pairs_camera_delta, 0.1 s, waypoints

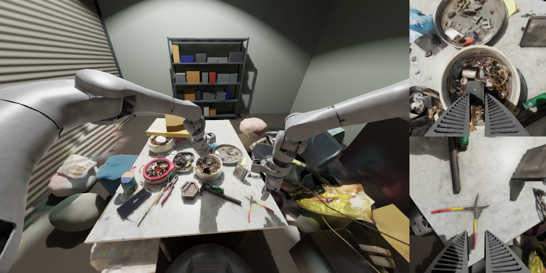R 300 300 601, 0 84 54, 47 -48 74, 31. L 5 164 768, 14 67 73, 60 53 -60, 26. Base. Camera 665, 0 -84 -54

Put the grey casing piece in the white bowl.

R: position x=+0 y=+0 z=-1 rotation rx=+0.2 ry=+0.1 rz=+0.3 grip=+1 | L: position x=-2 y=+13 z=+9 rotation rx=+0.3 ry=+0.0 rz=+0.0 grip=-3 | base forward=-1 left=+0 turn_left=+0.0
